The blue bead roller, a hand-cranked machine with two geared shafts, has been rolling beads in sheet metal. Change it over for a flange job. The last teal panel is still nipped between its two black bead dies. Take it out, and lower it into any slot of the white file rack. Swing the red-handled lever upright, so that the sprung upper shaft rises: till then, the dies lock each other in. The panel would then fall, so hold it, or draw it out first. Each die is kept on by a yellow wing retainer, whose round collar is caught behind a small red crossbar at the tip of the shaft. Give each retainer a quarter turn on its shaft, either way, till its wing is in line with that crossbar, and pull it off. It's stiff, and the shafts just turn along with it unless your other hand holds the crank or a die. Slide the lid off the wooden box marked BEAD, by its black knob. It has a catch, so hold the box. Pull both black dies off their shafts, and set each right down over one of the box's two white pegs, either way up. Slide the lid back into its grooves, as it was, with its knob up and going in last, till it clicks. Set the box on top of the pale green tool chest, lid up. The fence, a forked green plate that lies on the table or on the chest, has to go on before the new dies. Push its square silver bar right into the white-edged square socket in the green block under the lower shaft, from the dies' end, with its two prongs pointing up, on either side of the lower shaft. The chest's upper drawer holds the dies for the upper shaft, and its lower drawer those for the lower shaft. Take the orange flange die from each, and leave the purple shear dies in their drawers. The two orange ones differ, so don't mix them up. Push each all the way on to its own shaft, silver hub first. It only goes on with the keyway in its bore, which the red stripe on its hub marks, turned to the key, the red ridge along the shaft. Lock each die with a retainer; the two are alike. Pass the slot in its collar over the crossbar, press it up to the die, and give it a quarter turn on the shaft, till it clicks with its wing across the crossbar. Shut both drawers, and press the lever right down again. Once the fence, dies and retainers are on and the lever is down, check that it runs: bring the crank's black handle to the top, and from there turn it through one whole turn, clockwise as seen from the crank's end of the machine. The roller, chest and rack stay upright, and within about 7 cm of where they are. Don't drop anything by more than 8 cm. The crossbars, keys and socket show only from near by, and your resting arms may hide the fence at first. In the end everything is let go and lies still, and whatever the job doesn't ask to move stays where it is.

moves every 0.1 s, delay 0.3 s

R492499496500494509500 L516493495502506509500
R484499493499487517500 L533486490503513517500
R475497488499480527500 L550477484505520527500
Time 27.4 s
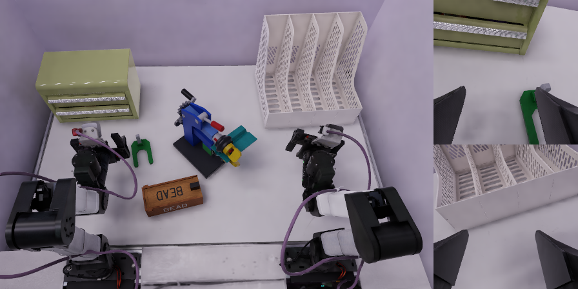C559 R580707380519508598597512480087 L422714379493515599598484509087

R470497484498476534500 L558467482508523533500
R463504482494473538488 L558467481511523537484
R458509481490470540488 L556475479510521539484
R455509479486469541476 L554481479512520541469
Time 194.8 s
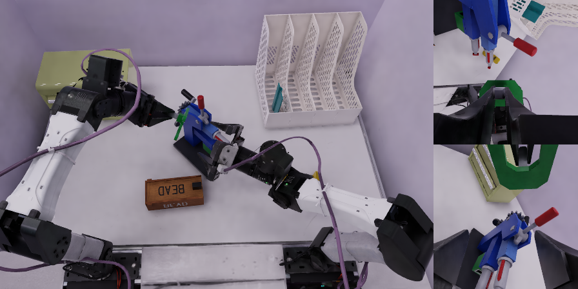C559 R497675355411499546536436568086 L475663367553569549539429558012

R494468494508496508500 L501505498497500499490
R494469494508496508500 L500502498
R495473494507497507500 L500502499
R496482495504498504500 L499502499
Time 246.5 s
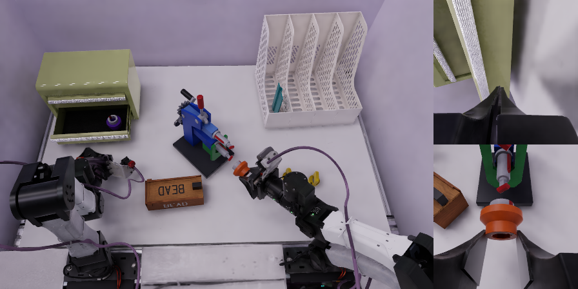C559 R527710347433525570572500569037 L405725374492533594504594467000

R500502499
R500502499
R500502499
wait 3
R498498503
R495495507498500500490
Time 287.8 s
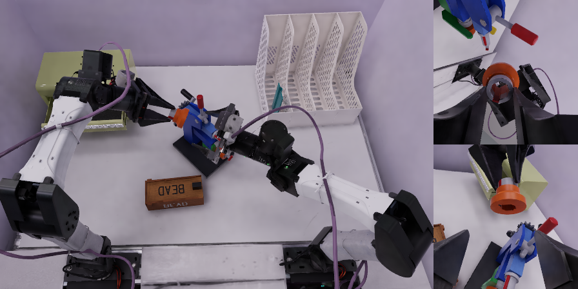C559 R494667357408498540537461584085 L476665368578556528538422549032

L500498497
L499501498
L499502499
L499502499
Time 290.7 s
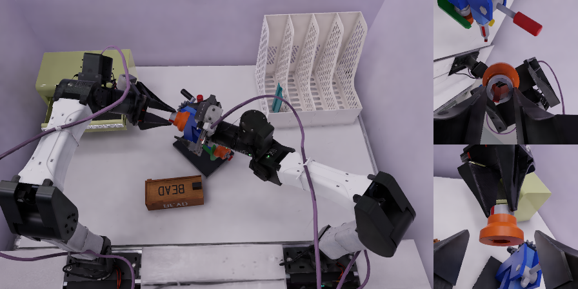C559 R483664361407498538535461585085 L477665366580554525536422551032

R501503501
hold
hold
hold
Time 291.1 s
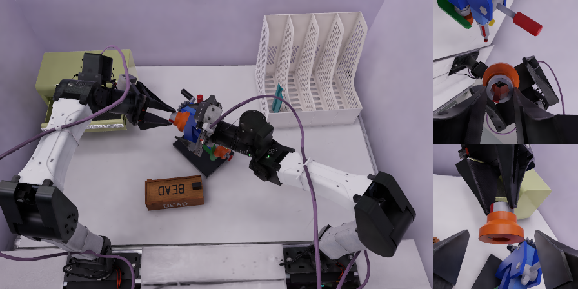C559 R483666362408499539536461585085 L477665366580554525536422551032

R500499499500500500460
R500500499500500500460
R500499499500500500467
R500499499500500501489
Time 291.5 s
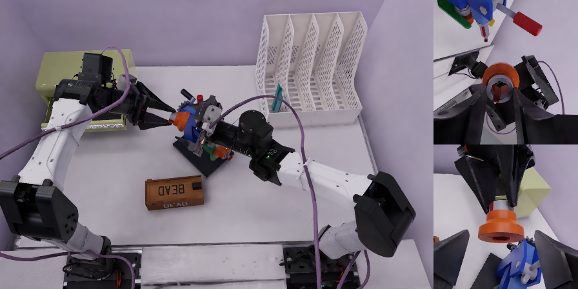C559 R484666362408500539536461585080 L477665366580554525536422551032

R500499499500500501489
R500499499500500501489
hold
hold
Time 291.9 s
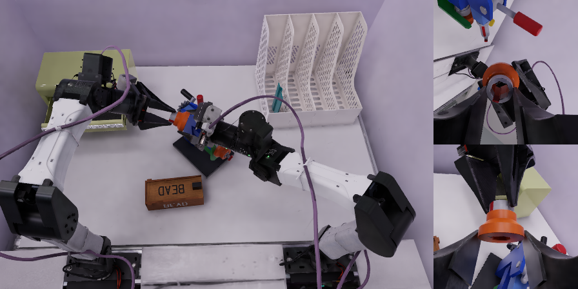C559 R484666362408500540536461585053 L477665365580554525537422551032

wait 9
L500500501500500500514
L500500501500500500513
L500500501500500500512
R501497501
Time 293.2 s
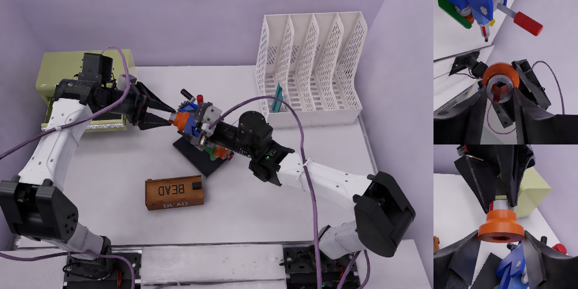C559 R483666362408500540537461584053 L477665365580554525537422551032

R500496501
R501496501
R501496501
R500496501 L499499500500500500509
R501496501 L498498500500500500509
R500496501 L491494497500500500507
R501496501 L483490494
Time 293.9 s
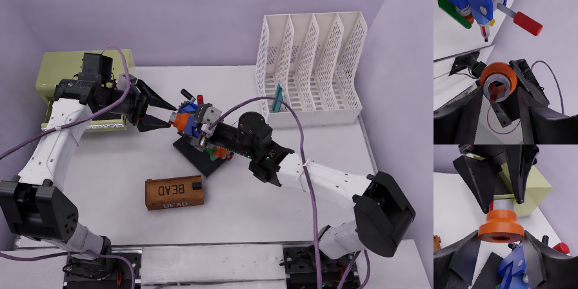C559 R483667361408501540536461585053 L477664365580554525537422551045

R508499497499501500490 L473488491501501501500
R516502494497503500490 L467488488502502503500
R534510483492507499490 L467499488510506508500
R551519475488510498490 L470510489517509514500
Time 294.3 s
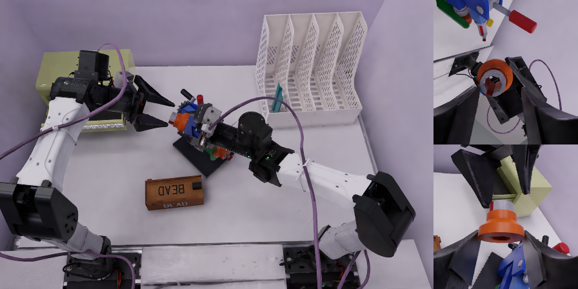C559 R483667361408500540536462585053 L474662366580554527536421550053

R564529472483515497490 L471523492525512519500
R569536472479517496490 L470528495531513524500
R570546476475520494490 L467532496536513527500
R571557478472522493490 L465533499539513529500
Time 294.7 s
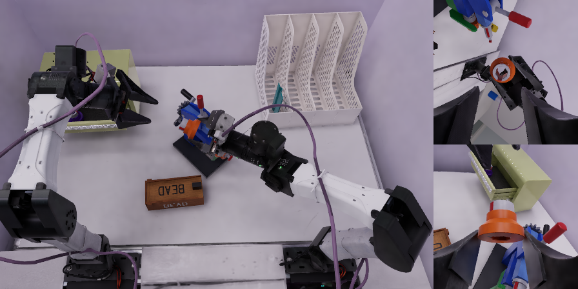C559 R493667355410501543540466585053 L465659365577555532543418539053

R569566482469523491490 L464533503541513530500
R568572485467524490490 L463532507542512531500
R552569497469521489490 L463532510540512534486
R537566504472518489490 L462531512538511537486
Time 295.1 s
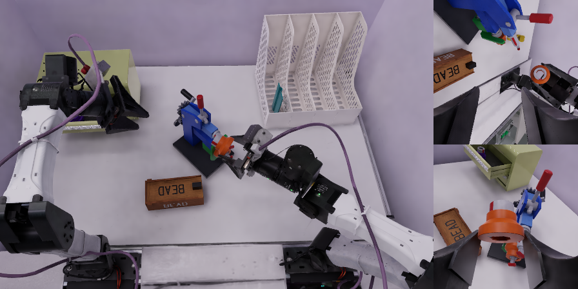C559 R513671345417506556554480582053 L457665363570559541562422507053

R514556512479512490490 L461530513536510540476
R499547516485507491490 L459532513535509542486
R495535514490504493490 L457532512534507543477
R495521511495503496490 L456530513533507544486
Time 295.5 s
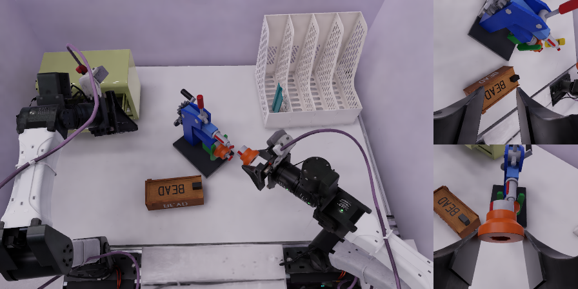C559 R528682344429521568568495573053 L449673363559559555580445473038

R499508507 L455527514533506544478
R500502506 L455525515533506544487
R501504504 L455524515533505544494
R501507503 L455522515533505544500
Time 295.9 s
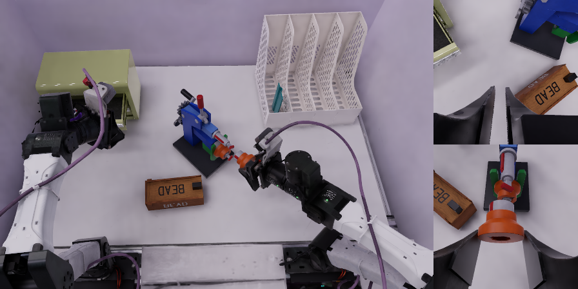C559 R526692347434534567570499571053 L440683363544558569588487455010

R501508503 L457518515530504543500
R501508503 L459514515528502542500
R501508502 L461511514524500541500
R501507501 L463510512521498540500
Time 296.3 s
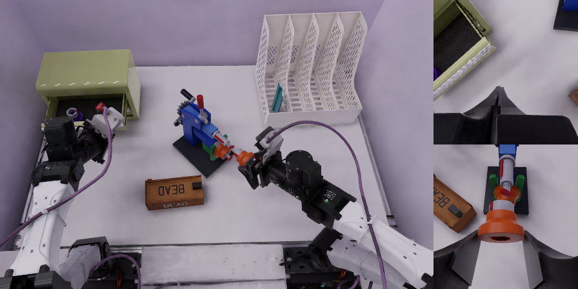C559 R526691347433532567571499571053 L431693364530550581580532450000

R501504500 L463509510519496539500
L463509508518494538500
L464510507517494538500
L464510506516493538500
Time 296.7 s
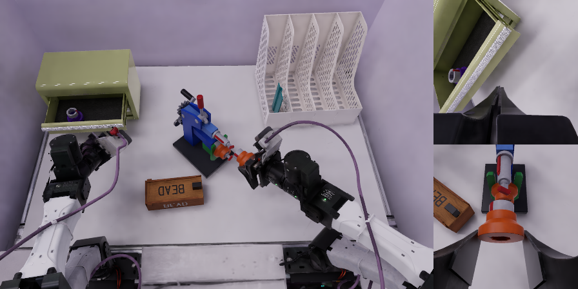C559 R526693348435534568572498570053 L423699367518541589561567457000

L464509505516493538500
L464506504518493537500
L467499508518493533500
L471490512518494529500
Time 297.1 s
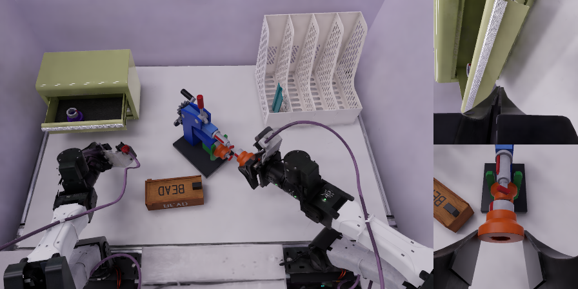C559 R526693348435534568572498570053 L416707368506534594536587466000

L479477515517495521500
L484470515516496515500
L488472508513496510500
L489478505510496506500
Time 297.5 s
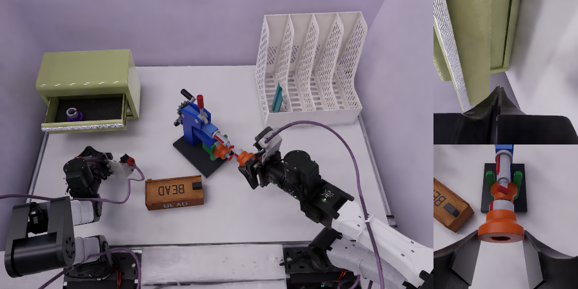C559 R526693348435534568572498570053 L409716371496529596512595471000

L490486501506495504500
L491491499504495503500
L491494498503495503500
L491495498502496502500
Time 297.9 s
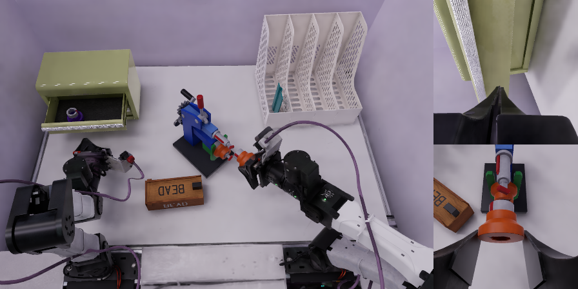C559 R526693348435534568572498570053 L407711375495519598504598481000

L493497498502496502500
L494499498501497501500
L497500498
L499501498
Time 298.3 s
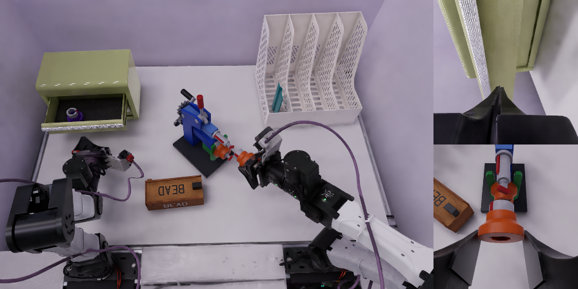C559 R526693348435534568572498570053 L406709375493517598503599484000

L500502498
L501502498
L501502499
L501502499
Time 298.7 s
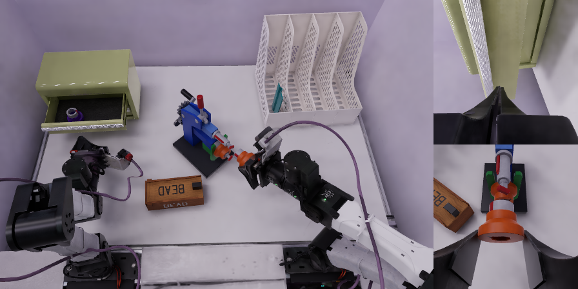C559 R526693348435534568572498570053 L405708375490515598502599485000

L501502499
L501502499
L501502499
L501502499
L501502499
L501502499
L501502499
L501502499
L501502499
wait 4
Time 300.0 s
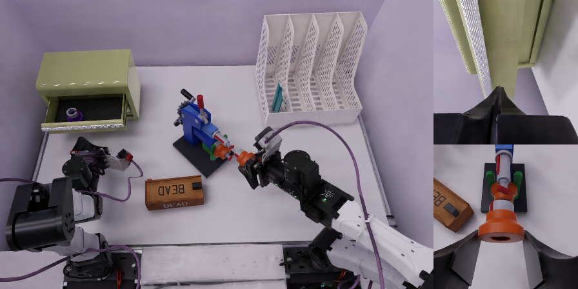C559 R526693348435534568572498570053 L405709375490516598503599484000

R497501504
R494502508
R492502511500500501490
R491497512502500503490
R493490510504500504490
R495487508504500504490
R496488505503500504490
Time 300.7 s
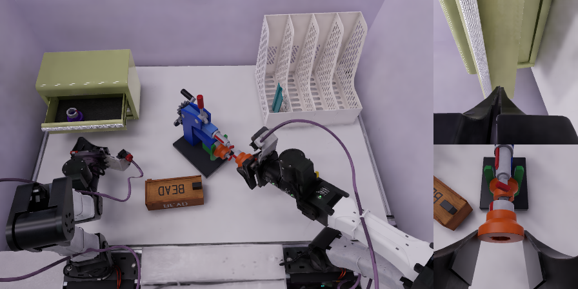C559 R525697349436538567572498570053 L405709375490516598503599484000

R497490504503500503490
R497490504503500503490
R498490504503500503490
R498491504502500502490
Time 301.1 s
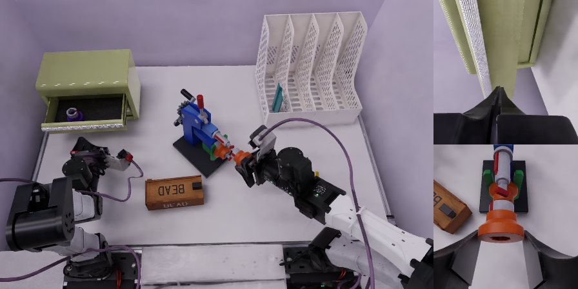C559 R524696350436536567572498569053 L405709375490516598503599484000

R499494503
R499495502
R499495501
R499495501
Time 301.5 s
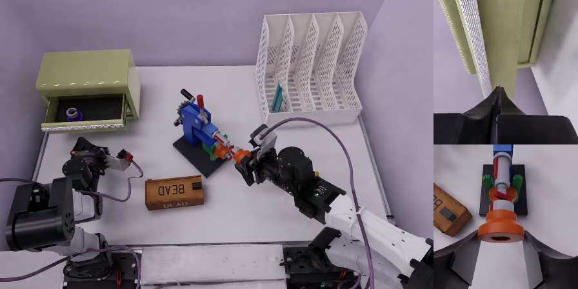C559 R524695351435534568572499569053 L405709375490516598503599484000

R499496501
hold
hold
hold
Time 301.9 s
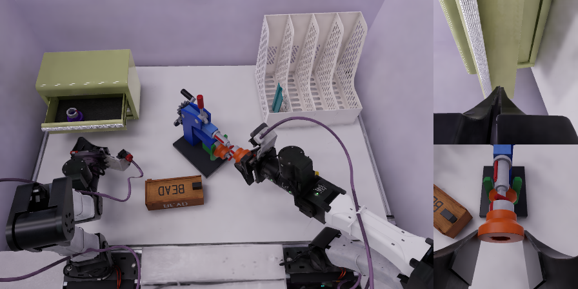C559 R524694351435534568572499569053 L405709375490516598503599484000

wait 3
R500500500
R499500501500500501490
hold
hold
R499499501
R499499501
